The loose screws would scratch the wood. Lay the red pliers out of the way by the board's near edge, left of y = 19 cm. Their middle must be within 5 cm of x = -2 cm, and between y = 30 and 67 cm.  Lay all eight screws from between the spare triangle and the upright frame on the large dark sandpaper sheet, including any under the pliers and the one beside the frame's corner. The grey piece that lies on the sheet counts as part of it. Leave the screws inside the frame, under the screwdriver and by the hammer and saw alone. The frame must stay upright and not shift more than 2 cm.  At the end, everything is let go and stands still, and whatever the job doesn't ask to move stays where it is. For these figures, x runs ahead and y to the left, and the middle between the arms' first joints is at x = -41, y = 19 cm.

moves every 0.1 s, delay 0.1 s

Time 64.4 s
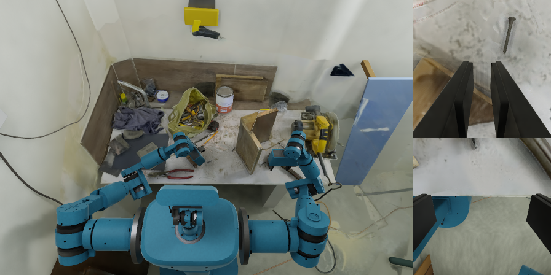C559 R593797383498600499600502500072e627780353 L499819407532594513546497411013e413780366

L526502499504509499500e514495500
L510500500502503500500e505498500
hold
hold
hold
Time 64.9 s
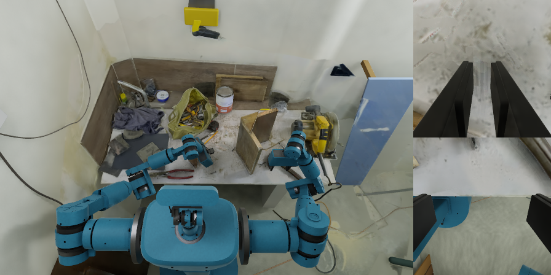C559 R593797383498600499600502500072e627780353 L506819407534593514539500408013e418778365

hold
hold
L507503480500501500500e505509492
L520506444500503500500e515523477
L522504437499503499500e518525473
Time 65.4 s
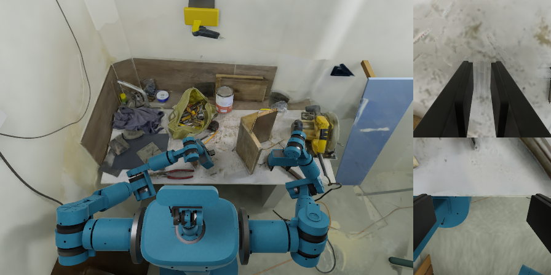C559 R593797383498600499600502500072e627780353 L509820397533593515537501407013e420780363

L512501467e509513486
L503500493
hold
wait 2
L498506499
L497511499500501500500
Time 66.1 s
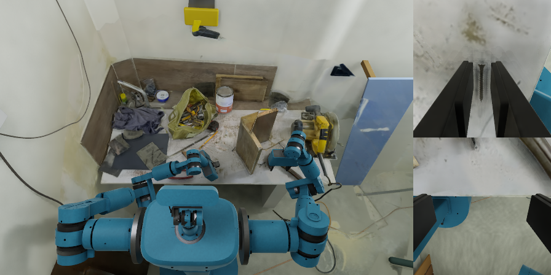C559 R593797383498600499600502500072e627780353 L512821389535593513536500407013e423786357

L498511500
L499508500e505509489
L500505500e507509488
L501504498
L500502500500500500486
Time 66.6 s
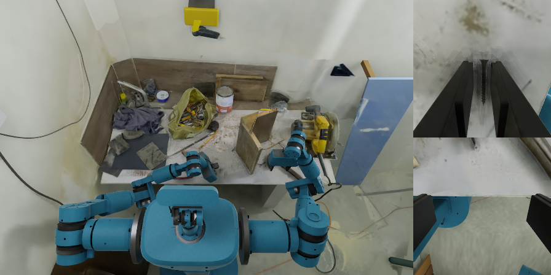C559 R593797383498600499600502500072e627780353 L512825388535593513535500406013e423789354

L500501500500500500486
hold
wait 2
L494483498
L488465496
L487458496
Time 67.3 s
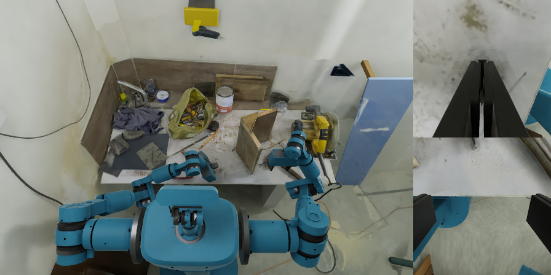C559 R593797383498600499600502500072e627780353 L510821387534593513535500406002e423788355

L487459496
L493476498
L499493500
hold
hold
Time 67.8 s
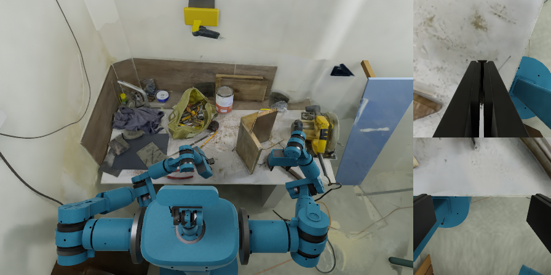C559 R593797383498600499600502500072e627780353 L506808386535593513535500406002e422785358

L490504507499496501498e494501501
L460514524496486502498e476508503
L422523542494473504498e452514504
L390527553493462505498e434516503
L368524554494457505498e423514499
L360516546496456505498e421509495
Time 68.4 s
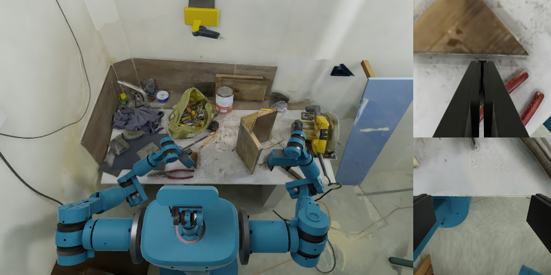C559 R593797383498600499600502500072e627780353 L461818407520596518579495438002e400789359

L367506534499459505498e427503492
L391499522500467505498e442499492
L432497511501480503498e465498494
L475498503501493501498e486499497
L495500500
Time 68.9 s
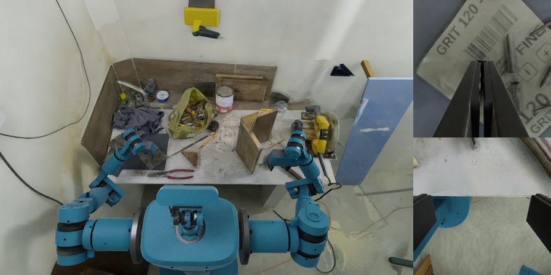C559 R593797383498600499600502500072e627780353 L415819418504597524599500483002e373791356

hold
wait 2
L500506500
L500512500
L500511499
L500505499500500500514
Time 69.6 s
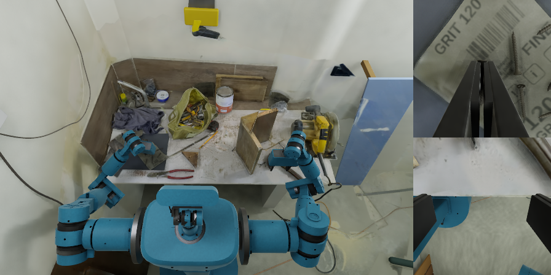C559 R593797383498600499600502500072e627780353 L416821418504597524599500483002e372792355

L500501500500500500512
L500500500500500500505
hold
hold
hold
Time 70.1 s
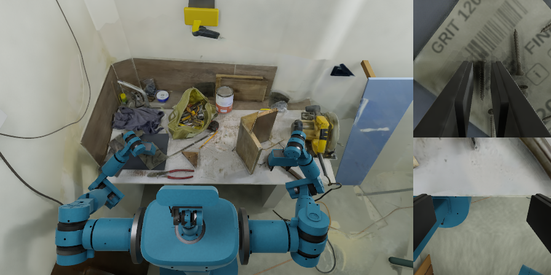C559 R593797383498600499600502500072e627780353 L416822418504597524599500484013e373791356

L500493500
L500486500
L504471501500500500536
L508459501500500500536
L510454502501500500524
L510454502501500500508
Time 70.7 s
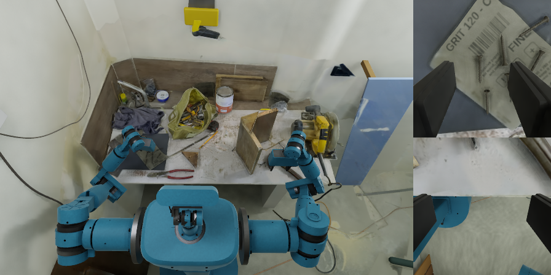C559 R593797383498600499600502500072e627780353 L417807417503597523599501484049e376786361

L506473502
L502492501
hold
hold
L508502502500501499500e502501500
L528508507503503497500e509503500
